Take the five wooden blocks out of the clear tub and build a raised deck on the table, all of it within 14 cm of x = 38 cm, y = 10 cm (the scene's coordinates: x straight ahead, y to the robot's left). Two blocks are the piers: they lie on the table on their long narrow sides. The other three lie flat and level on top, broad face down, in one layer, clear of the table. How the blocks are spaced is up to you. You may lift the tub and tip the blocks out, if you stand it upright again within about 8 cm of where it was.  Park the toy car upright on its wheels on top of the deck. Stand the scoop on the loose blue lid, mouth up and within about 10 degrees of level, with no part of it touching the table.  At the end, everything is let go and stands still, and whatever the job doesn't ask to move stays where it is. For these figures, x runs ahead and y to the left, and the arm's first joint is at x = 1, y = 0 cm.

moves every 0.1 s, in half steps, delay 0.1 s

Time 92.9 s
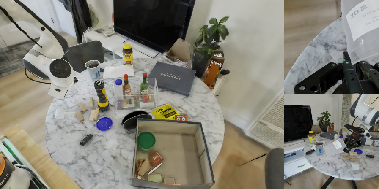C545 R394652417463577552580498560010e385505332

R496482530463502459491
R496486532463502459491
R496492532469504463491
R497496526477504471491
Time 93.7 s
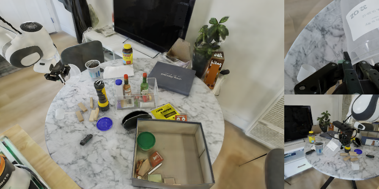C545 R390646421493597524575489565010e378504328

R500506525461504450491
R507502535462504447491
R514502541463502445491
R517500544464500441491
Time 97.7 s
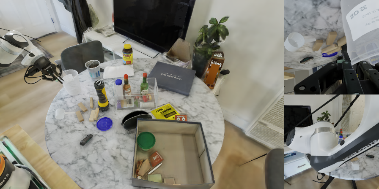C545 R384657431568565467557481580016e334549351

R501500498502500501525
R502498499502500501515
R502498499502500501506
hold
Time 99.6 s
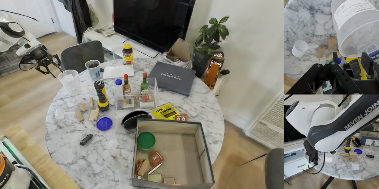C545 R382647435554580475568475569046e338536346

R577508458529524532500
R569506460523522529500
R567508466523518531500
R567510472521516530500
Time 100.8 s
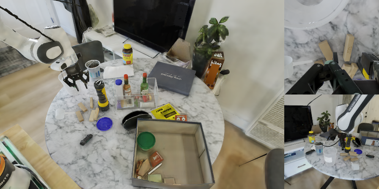C545 R415661421513599495594489533046e362520348

R519538515509504513500
R516532517508502510500e541514525
R516532519508500510500e537516524
R516534519508500510500
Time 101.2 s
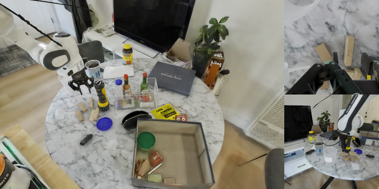C545 R419667419506600498596495527046e368522351

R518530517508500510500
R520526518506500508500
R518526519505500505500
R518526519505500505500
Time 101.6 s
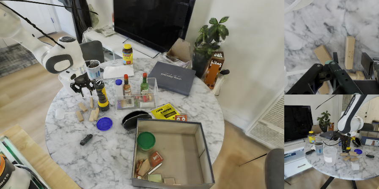C545 R420671419502600501597498525046e372522353

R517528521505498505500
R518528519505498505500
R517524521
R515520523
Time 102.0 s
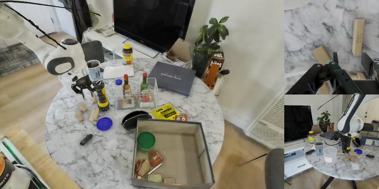C545 R421672418500600502597500523046e374523354

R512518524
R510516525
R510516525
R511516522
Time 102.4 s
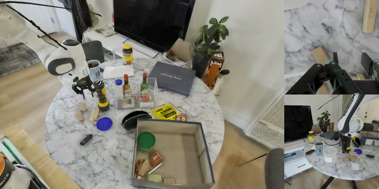C545 R421673419499600503597500524046e375523355

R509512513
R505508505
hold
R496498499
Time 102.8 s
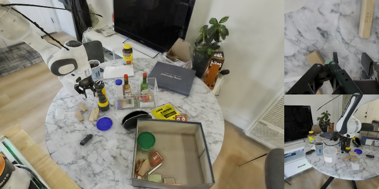C545 R423675421500600504597500525046e376526357

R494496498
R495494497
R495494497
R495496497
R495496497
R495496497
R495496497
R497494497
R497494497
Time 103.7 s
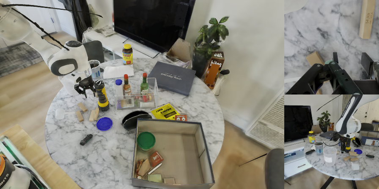C545 R423676421499600503597500525046e376526357

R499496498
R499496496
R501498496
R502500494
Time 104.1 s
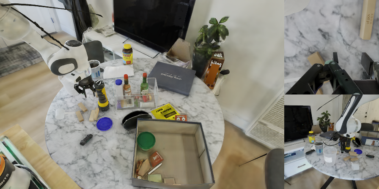C545 R422675422499600504597500525046e376526357

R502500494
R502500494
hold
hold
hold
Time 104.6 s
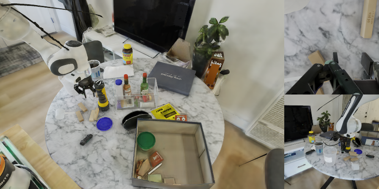C545 R422675421498600503597501525046e376525357

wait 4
R505492520501500498490
R510482540501500498490
R515484560500500500493
R516488571
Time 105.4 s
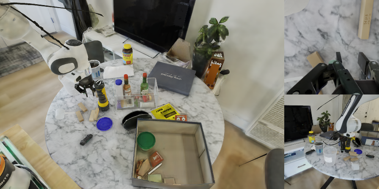C545 R423673423498600505597500525035e376525357

R519498569
R523510560497502497500
R524520544497502495500
R524528535495502495500
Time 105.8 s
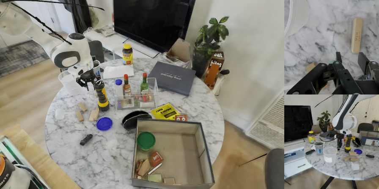C545 R423670432497600507597501525035e376526357

R521530530495502497500
R518530532495502497500
R517528531
R515528531
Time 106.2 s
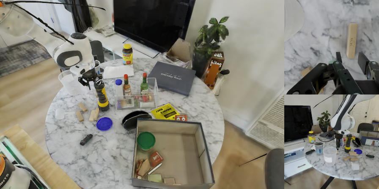C545 R425671435498600507597500525035e376529359

R513528530
R513528528
R511528522
R510526517
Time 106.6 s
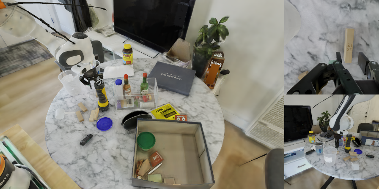C545 R426672437498600507597500525035e376531361

R507524512
R505522512
R505522512
R505520512
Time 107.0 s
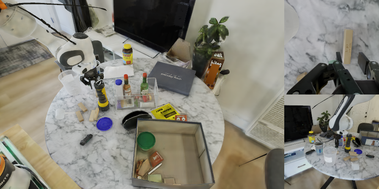C545 R426672438498600507597500525035e376532362

R506520510
R504516507
R503508505
hold
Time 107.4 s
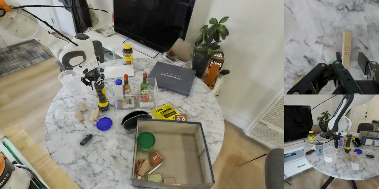C545 R427675439499600505597500524035e377534363

hold
R496494499
R497496497
R497496495
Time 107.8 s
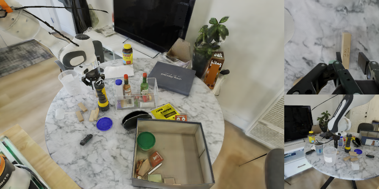C545 R427675440499600505597500524035e377535364

R497496495
R497496495
R497496495
R497496495
R497496495
R497512495
R497524495
R499534498
R502536499
R508536502
R509536506
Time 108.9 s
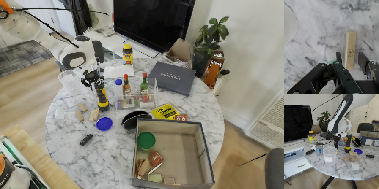C545 R426678438498600503597501524035e377535364

R510536511
R510536515
R512536518507500498500
R513534520507500498500
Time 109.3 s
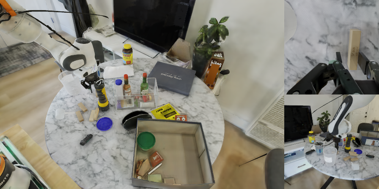C545 R425680437497600502597502524035e378537365

R515530521507500496500
R515526521507500496500
R515522521507500496500
R513518520507498496500
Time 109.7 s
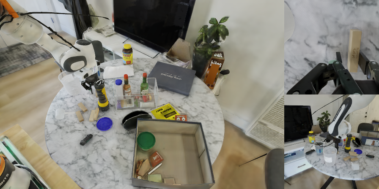C545 R425682437497600502597502524035e378538366

R513518520507498496500
R513516520507498498500
R510516515
R510514511
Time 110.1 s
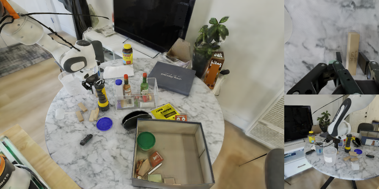C545 R426683438498600504597501524035e378539366

R505508505
R501502502
hold
R498494501
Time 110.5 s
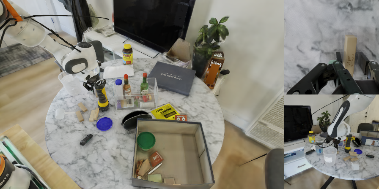C545 R427685439498600505597500524035e378541367

R498494499
R497496497
R497496495
R497496495
R497496495
R497496495
R497496495
R497496495500502500465
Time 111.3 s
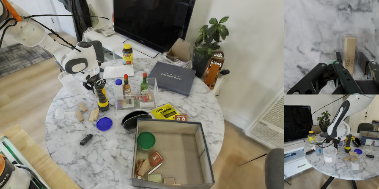C545 R427685440498600505597500525035e378541367

R497496495500502500465
R497496495500502500469
R497496495500500500479
R497498495500500500486
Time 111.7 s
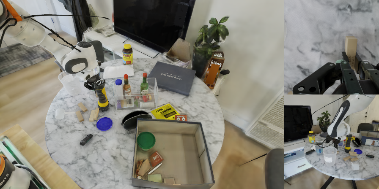C545 R427685440498600505597500524015e378541367

R499498498500500500486
R498500499500500500486
hold
hold
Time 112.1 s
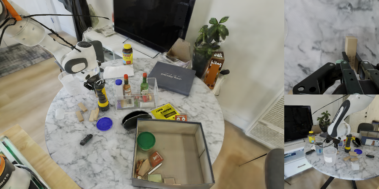C545 R427684439498600505597501524015e378539367

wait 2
R501470498
R501438496
R497400472
R493370448498496499490
R486356422494494500490
R478352405493494504490
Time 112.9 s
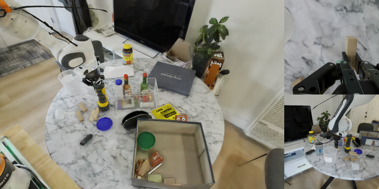C545 R428673438500600508597498526015e377532361

R472354395492494506490
R472358389492494506490
R470386387494490507490
R470412388494486507490
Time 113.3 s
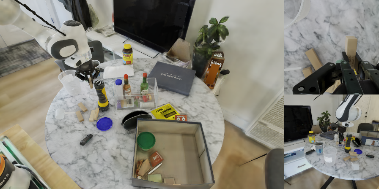C545 R426652426500600506595498530015e377515346

R469434390496484507490
R478454420497490505490
R481468425499486504490
R485478424502482501490
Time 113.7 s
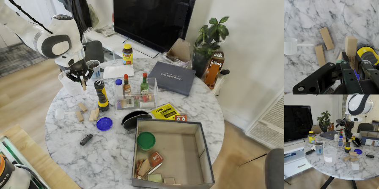C545 R422644411497600503592502538015e384504329

R487484416502478499490
R488486437504484501490
R487498441507484504490
R491510442507480504490
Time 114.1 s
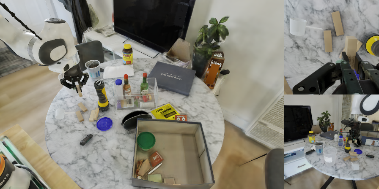C545 R419644399497600501587502549015e393500317

R496524431506478500490
R505518450504482499490
R512532456504482499490
R516544463505480497490
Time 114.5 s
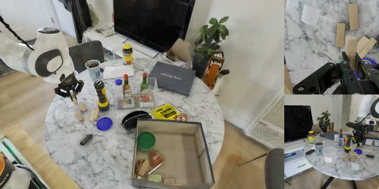C545 R415648389495600502581504558015e398499311

R519562461505478495490
R522552473502484494490
R529560475499482487490e399520601
R535568476500480485490
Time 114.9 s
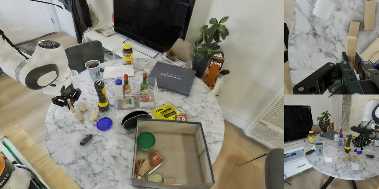C545 R412656381489599504576506565015e395500315

R534580472500476485490
R537568477498480485490e428542609
R536576474495480486490
R531572483499480489490
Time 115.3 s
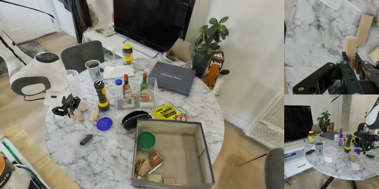C545 R412665375492600504569503572015e385503327

R527570493500482494490
R525564498500484494490
R525558509501490496490
R524552519501492496490
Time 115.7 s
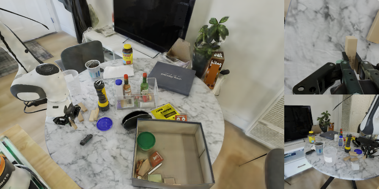C545 R412674369494600503563502578015e381509337

R522548525501496496490
R522542527
R520534526
R518530525
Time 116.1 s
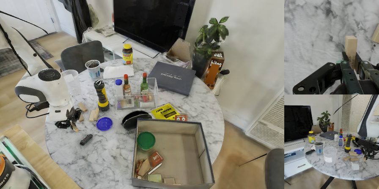C545 R413679368495600502561502579015e381513344

R518530525
R516530525
R516532525
R516530525
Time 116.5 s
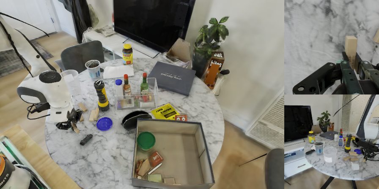C545 R413681368495600502561501579015e380515347

R516526525
R516522527
R514518526
R514516526
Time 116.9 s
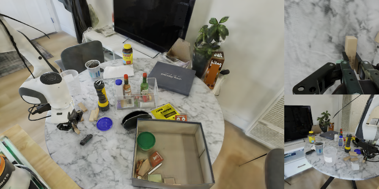C545 R413683368496600502561501580015e380517349

R512514526
R512514524
R511512522
R507512514
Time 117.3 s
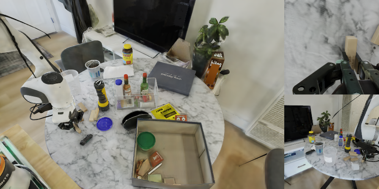C545 R414683370496600502561500579015e380518350

R502508507
R498504501
hold
R496498499
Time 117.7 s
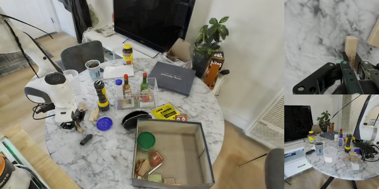C545 R415685371496600503561500579015e380519351

R496498499
R496498499
R496498499
R496498499
R496498499
R496498499
R496498499
R496498499500498500540
R496498499500498500540
R497498497500498500540
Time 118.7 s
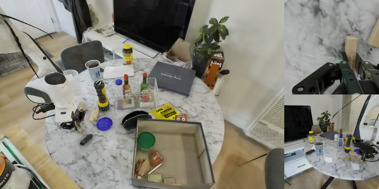C545 R415685371496600503561500579021e380519351

R501496498500500500534
R505496497501500498524
R505496497501500498515
R505496497501500498506
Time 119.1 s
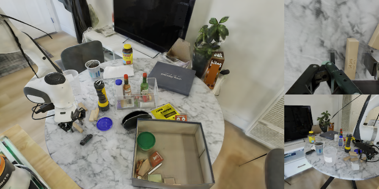C545 R414685371495600503560501580057e380519351

R505496497
R505496497
R504496499
R504496499
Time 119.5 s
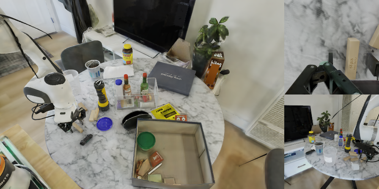C545 R414685371495600503560501580060e380519351

R504496501
R502496501
R502496501
R505472503502506501500
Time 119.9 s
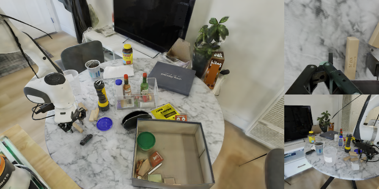C545 R415685371495600503560500580060e380519351

R509448506504510501500
R516446517512526501500
R520450526518538503500
R523464531521546506500
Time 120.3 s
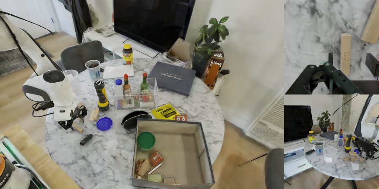C545 R417680372496600506565497576060e381516347

R531476533523550508500
R536488535525550509500
R541494542526550511500
R542498551527548514500
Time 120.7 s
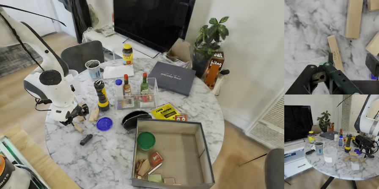C545 R420676375498598518582492556060e384513343

R543502555529548514500
R545502556529548514500
R546504554527546514500
R538506543520532511500
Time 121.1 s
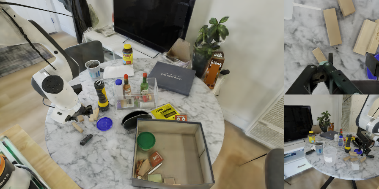C545 R424675380498595531594492532060e387512343

R535508538518528511500
R532510533516526510500
R531510533516526510500
R530510529512524509500
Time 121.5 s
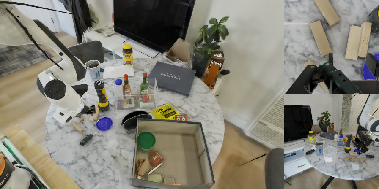C545 R427674384498592540598494518060e389512343

R530512529512524509500
R530512529511524511500
R530512529511524511500
R529514524510520509500
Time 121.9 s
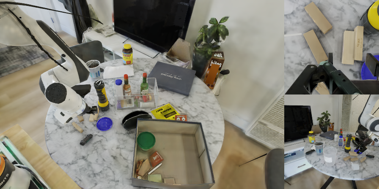C545 R429673387499589545600497508060e390512343

R524516519507514506500
R519516513503510505500
R517518513501506504500
R515516512501506504500
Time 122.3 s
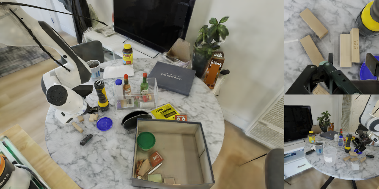C545 R430673388500588548600498503060e391513343

R515516512501504504500
R514516510
R509514505
R501510502
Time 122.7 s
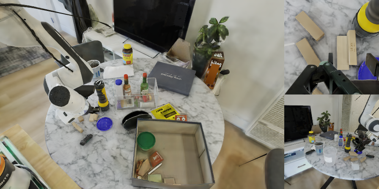C545 R433674389501587549600499500060e392514345

R496504501
R492500500
R494496500
R496496499
